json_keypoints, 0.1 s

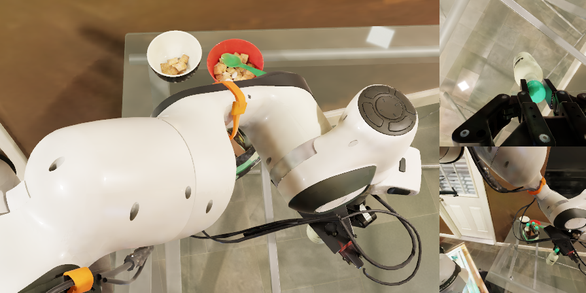R 507 -330 162, -1 1 -100, 46 89 0, 25. Camera 146 -296 1076, 38 18 -91, 43 -90 0
{"arm": {"points": [508.7, -330.5, 282.3, 497.0, -349.7, 162.2, 517.8, -309.4, 162.3]}}

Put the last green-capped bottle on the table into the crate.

{"arm": {"points": [507.7, -307.2, 336.9, 502.1, -315.5, 216.9, 511.3, -297.8, 216.9]}}
